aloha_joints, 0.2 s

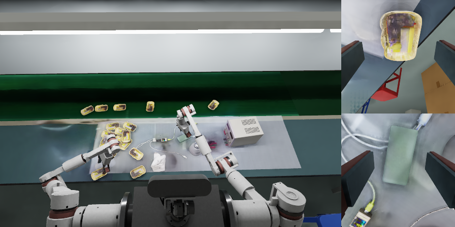R joints 144 -106 -108 -52 -7 104 74, 571 -101 77, 13 -16 -98, -79 -61 -1, 56. L joints -113 -56 151 -116 -37 120 -3, 342 432 72, -20 36 -91, -88 -48 0, 72. Camera -82 35 1338, 54 -3 -84, -3 -100 2
[-1.966, -0.978, 2.631, -2.024, -0.654, 2.099, -0.061, 0.93, 2.513, -1.852, -1.880, -0.906, -0.118, 1.818, 1.293, 0.72]

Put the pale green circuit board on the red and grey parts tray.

[-1.969, -0.972, 2.620, -2.029, -0.658, 2.092, -0.057, 0.93, 2.514, -1.851, -1.884, -0.906, -0.114, 1.819, 1.295, 0.73]
